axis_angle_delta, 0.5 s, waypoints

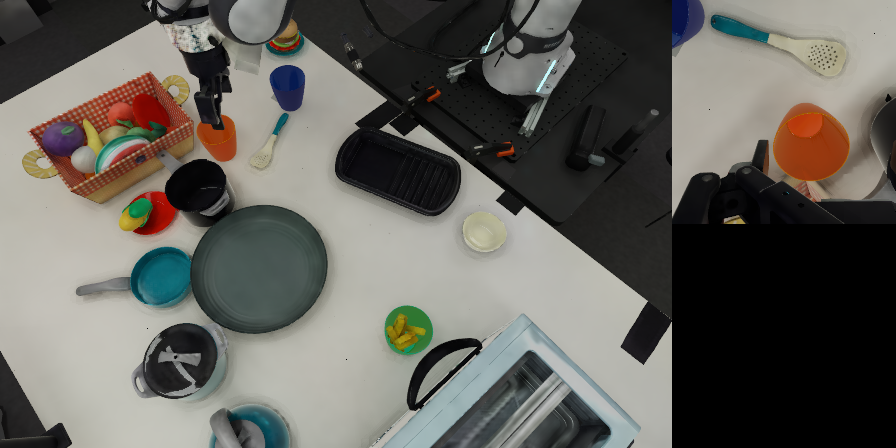R 574 -268 142, 1 0 -100, 69 72 1, 88. Camera 786 289 769, -30 -34 -89, -75 66 0

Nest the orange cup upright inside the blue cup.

position: 1.4 -2.7 -1.2; rotation: -0.94 0.08 -0.34 0.6
